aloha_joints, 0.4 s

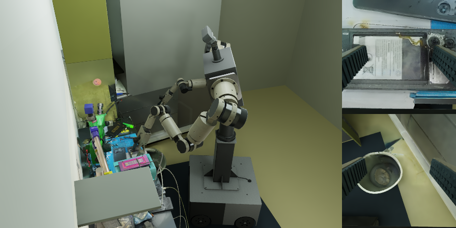R joints 119 -89 69 83 -9 -60 -155, 528 -424 -141, 59 0 -81, 0 -100 -1, 76. L joints -131 -100 137 -94 14 108 -66, 598 314 7, 40 18 -90, 40 -92 0, 76. Base. Camera 314 1701 1257, 4 -82 -56, -100 -5 0
[-2.288, -1.739, 2.391, -1.636, 0.246, 1.884, -1.149, 1.00, 2.071, -1.555, 1.199, 1.444, -0.156, -1.040, -2.708, 1.00, 0.000, 0.000, 0.000]

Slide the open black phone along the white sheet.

[-2.281, -1.736, 2.392, -1.649, 0.253, 1.891, -1.152, 1.00, 2.071, -1.555, 1.199, 1.444, -0.156, -1.040, -2.708, 1.00, 0.000, 0.000, 0.000]
